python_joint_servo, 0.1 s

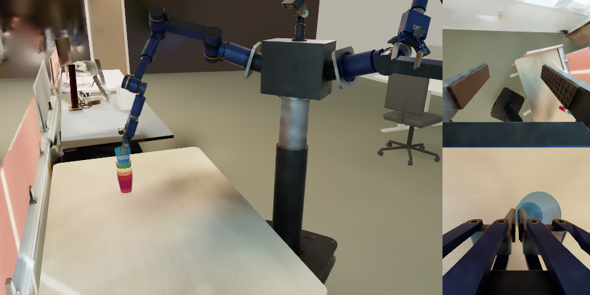R joints -32 6 -93 77 51 75, 430 -685 234, 16 -33 -93, -71 -70 13, 4. L joints -80 -20 -120 73 -129 104, 287 481 712, 57 -2 -82, 47 -81 34, 75. Torso joints 234. Base. Head -47 46. Camera 1715 611 893, -81 -47 -34, -50 86 0
right.servo_j([-0.558, 0.105, -1.620, 1.341, 0.896, 1.304])
right.gripper.move(0.004)
left.servo_j([-1.395, -0.350, -2.100, 1.276, -2.249, 1.814])
left.gripper.move(0.075)
torso.move(0.234)
base.move(0.000, 0.000, 0.000)
head.move(-0.815, 0.804)

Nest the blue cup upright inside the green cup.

right.servo_j([-0.579, 0.130, -1.603, 1.327, 0.877, 1.320])
right.gripper.move(0.000)
head.move(-0.813, 0.804)
